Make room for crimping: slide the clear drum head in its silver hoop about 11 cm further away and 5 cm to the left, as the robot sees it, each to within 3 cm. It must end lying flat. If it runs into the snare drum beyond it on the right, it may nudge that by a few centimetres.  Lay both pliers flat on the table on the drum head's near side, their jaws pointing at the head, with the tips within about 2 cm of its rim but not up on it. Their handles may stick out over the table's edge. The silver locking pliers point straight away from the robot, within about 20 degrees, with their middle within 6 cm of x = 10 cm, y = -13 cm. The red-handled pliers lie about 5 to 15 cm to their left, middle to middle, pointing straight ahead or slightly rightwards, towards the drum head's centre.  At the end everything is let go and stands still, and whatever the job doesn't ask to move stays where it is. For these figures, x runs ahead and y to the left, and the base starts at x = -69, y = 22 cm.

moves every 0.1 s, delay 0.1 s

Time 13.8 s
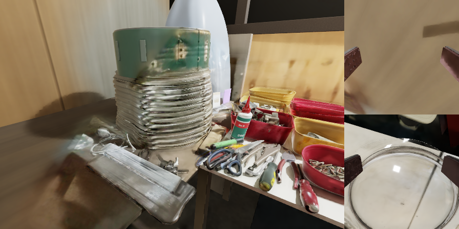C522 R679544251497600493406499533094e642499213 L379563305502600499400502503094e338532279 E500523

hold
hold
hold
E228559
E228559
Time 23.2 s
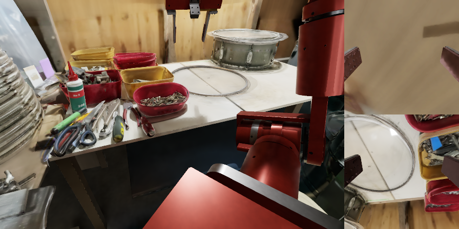C534 R499528402498595531400501492094e548482337 L374562178502600501441502419094e372530129 E446534

R397535451494504501500e426513493
R408542447493503500500e433518492
R423545445492502500500e442520491
R438544447492502500500e453520491
R453538454492502499500e462519492
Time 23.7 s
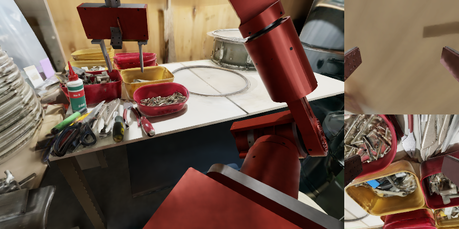C534 R454549375498598518400498499094e516489333 L374562177502600501441502419094e372530129 E446534

R468528465494501498500e472516494
R482517479497501499500e484509496
R494507491e495503498
R499501498
hold
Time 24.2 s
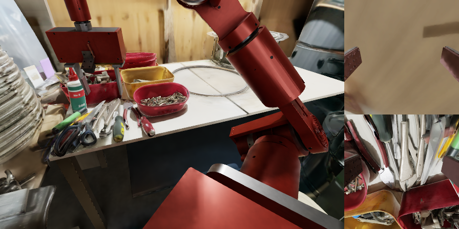C534 R445557365500599512400500500094e505495332 L374562178502600501441502419094e372530129 E446534

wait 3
R493515510e494507508
R482545529500502500500e483520521
R482552532e480523522
R493528516e490513511
R499506503
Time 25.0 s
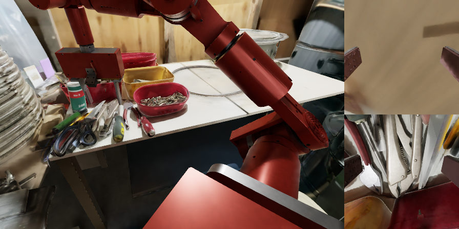C534 R439572374500599513400499502094e501500337 L374562178502600501441502419094e372530129 E446534

hold
hold
hold
R500500500500501500460
R500500500500501500460
R500501500500500500460
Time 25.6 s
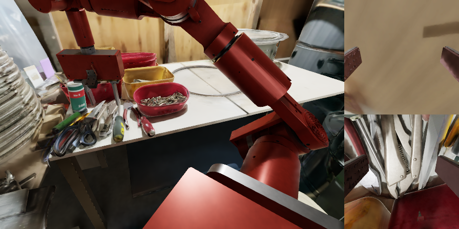C534 R439572374500599513400499502060e501500338 L374562178502600501441502419094e372530129 E446534

R500500500500500500468
R500500500500500500480
R500500500500500500493
hold
hold
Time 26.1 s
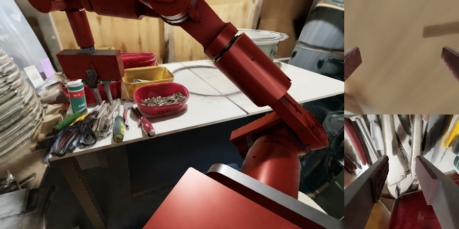C534 R439572374500599513400499502030e501500338 L374562178502600501441502419094e372530129 E446534

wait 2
R499503501
R499505501
R499505501
R499504502
R499504502
R499503501
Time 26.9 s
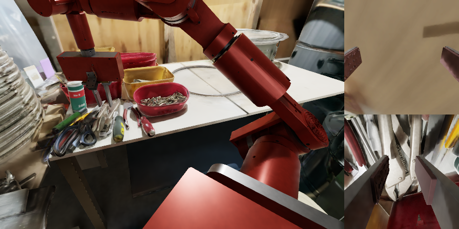C534 R438574375499599512400499502030e500501338 L374562178502600501441502419094e372530129 E446534

R499503501e501503507
R499503501499501500500e501503508
R500503501
R500503501
R499502500
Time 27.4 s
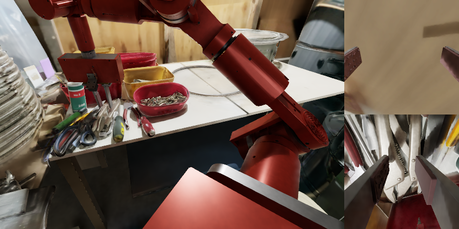C534 R438575375499599512400499503030e500502340 L374562178502600501441502419094e372530129 E446534

R499502500
R500503500
R500503501
R500503500
R500502500
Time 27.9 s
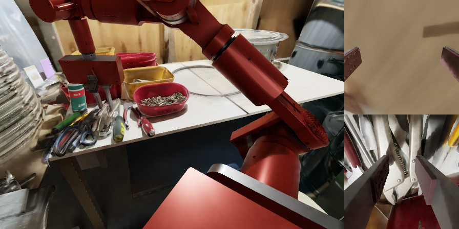C534 R438577376500599512400499503030e500502341 L374562178502600501441502419094e372530129 E446534

R500502500e503501507
R500503500e503501508
R500502500
R500502500
hold
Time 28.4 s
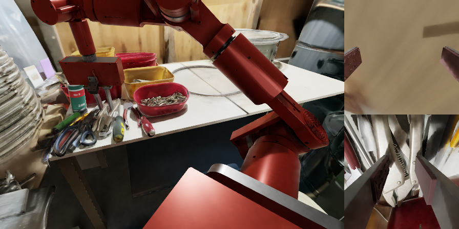C534 R438578375500599512400499503030e501502343 L374562178502600501441502419094e372530129 E446534

hold
R501500501500500500531
R500500500500500500531
R500500500500500500516
hold
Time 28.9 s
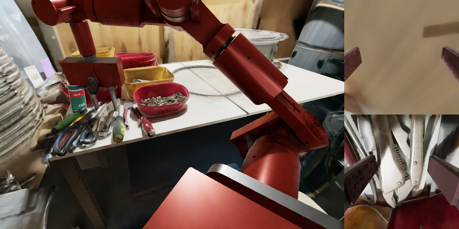C534 R438578376500599512400499503060e501502343 L374562178502600501441502419094e372530129 E446534

hold
hold
hold
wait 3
R499501500501499504500
R499502500501498508500
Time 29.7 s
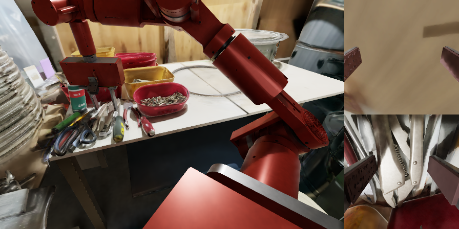C534 R438579375498599512400497502060e502502343 L374562177502600501441502419094e372530129 E446534

R500501500500499506500
R500501500
R499502501
hold
R501501500
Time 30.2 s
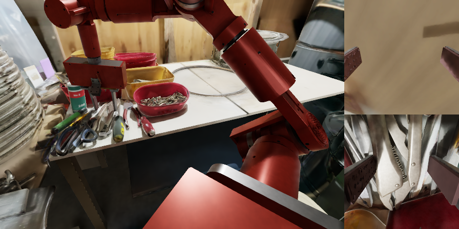C534 R438579375492599512400492501060e507498343 L374562177502600501441502419094e372530129 E446534

R501502500
R501502500
R502500500
R502500500
R502501500
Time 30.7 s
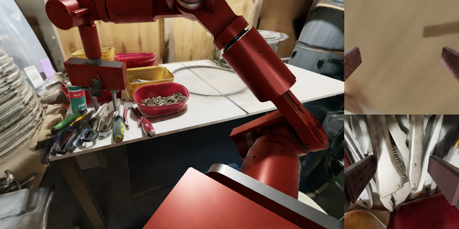C534 R438580376492599512400492501060e508498344 L374562177502600501441502419094e372530129 E446534

R501502500e502502506
R500503500e502502507
R500503500
R500502500
hold
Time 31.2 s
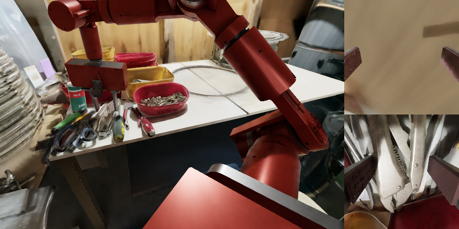C534 R438580376492599513400491501060e508498345 L374562177502600501441502419094e372530129 E446534

hold
hold
hold
R500500500500500500460
R500500499500500500460
R500500499500500500460
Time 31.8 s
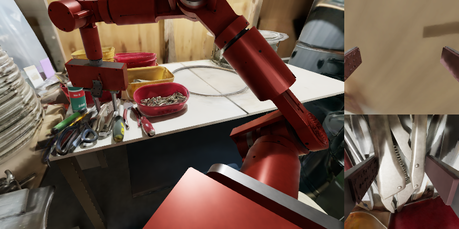C534 R438580376492599513400492501054e508498345 L374562177502600501441502419094e372530129 E446534

R500500500500500500460
R500500500500500500460
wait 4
R500498500
R500495500
R500493500
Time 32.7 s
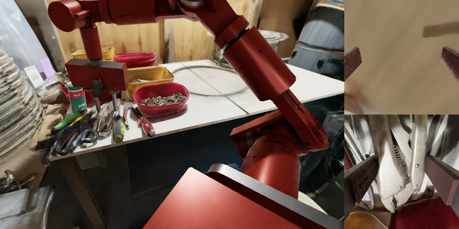C534 R439580375492599512400492502054e508498345 L374562177502600501441502419094e372530129 E446534

R500492499
R500490497
R500488495
R499488495
R499488494
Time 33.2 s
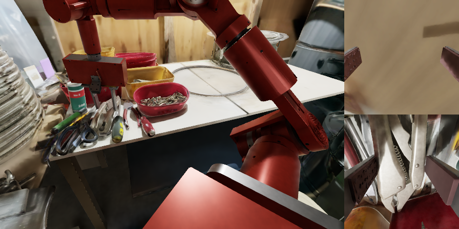C534 R439575374493599512400492502054e508497344 L374562177502600501441502419094e372530129 E446534

R500488493
R500488492
R499488492
R499488492
R499491494
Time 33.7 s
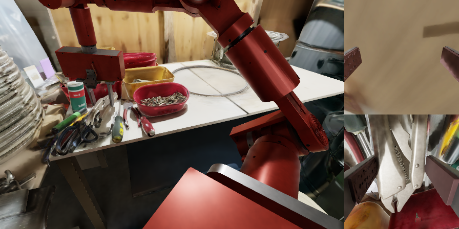C534 R439569369493599512400492502054e508496341 L374562177502600501441502419094e372530129 E446534

R500490494
R500489493e501500500
R499488492e500500500
R499489493
R500494497
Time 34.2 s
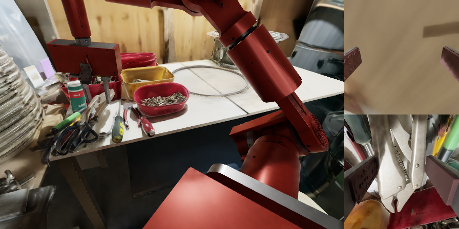C534 R438564366493599512400492501054e509495339 L374562177502600501441502419094e372530129 E446534

hold
hold
hold
R503496504501500500490e502498499
R512489514504499499490e510493499
R526478527508498499490e521486498
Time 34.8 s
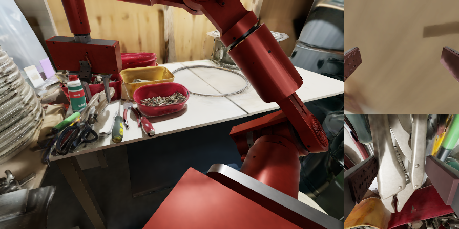C534 R440562367493599514400493500054e512493338 L374562177502600501441502419094e372530129 E446534

R541467539511497499490e534479496
R557458547512497498490e544476494
R573454550513498497490e553476492
R589454549512499496490e563477490
R604457545510500495490e570482487
